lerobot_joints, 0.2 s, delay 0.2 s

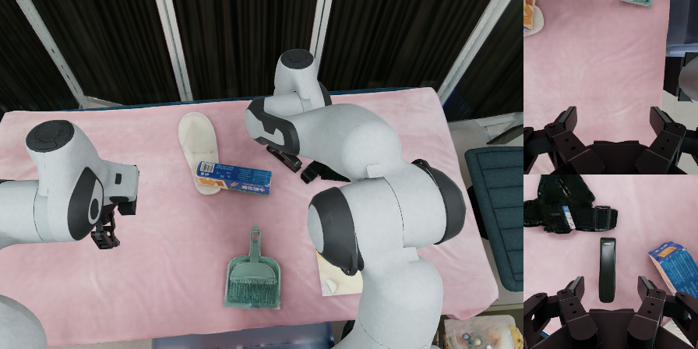R joints 3 24 7 -112 -3 134 102, 606 -142 118, -2 1 -100, -71 71 2, 64. L joints -1 -39 1 -154 -1 112 44, 321 245 286, -5 -2 -100, -100 -1 5, 85. Camera -18 -43 1181, 44 -2 -90, -4 -100 1
{"right_j1.pos": 2.8, "right_j2.pos": 24.0, "right_j3.pos": 7.4, "right_j4.pos": -111.5, "right_j5.pos": -3.0, "right_j6.pos": 134.5, "right_j7.pos": 101.8, "right_grip.pos": 75, "left_j1.pos": -0.9, "left_j2.pos": -39.4, "left_j3.pos": 0.6, "left_j4.pos": -154.2, "left_j5.pos": -0.6, "left_j6.pos": 111.7, "left_j7.pos": 44.0, "left_grip.pos": 100}

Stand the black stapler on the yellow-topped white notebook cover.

{"right_j1.pos": 3.9, "right_j2.pos": 26.5, "right_j3.pos": 6.4, "right_j4.pos": -109.9, "right_j5.pos": -4.3, "right_j6.pos": 136.2, "right_j7.pos": 104.7, "right_grip.pos": 75, "left_j1.pos": -0.9, "left_j2.pos": -39.4, "left_j3.pos": 0.6, "left_j4.pos": -154.2, "left_j5.pos": -0.6, "left_j6.pos": 111.7, "left_j7.pos": 44.0, "left_grip.pos": 100}
